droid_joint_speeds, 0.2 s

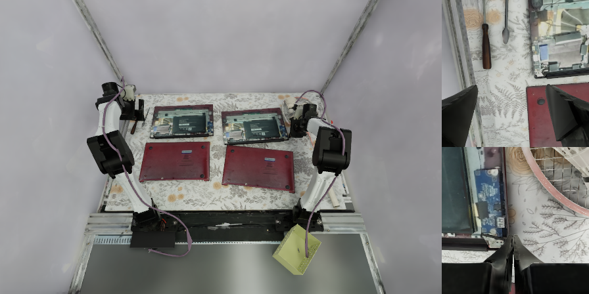R joints -10 115 73 -20 -12 -7, 440 -341 26, 51 14 -85, 6 -99 -13, 0. L joints 19 115 102 -44 12 19, 469 447 148, 57 -2 -82, -6 -100 -2, 86. Camera -185 6 982, 50 2 -86, 0 -100 -2

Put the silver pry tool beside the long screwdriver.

[-0.08, 0.12, 0.11, -0.12, -0.38, -0.10, 1.00, 0.01, 0.00, 0.00, 0.00, 0.00, 0.01, 0.00]
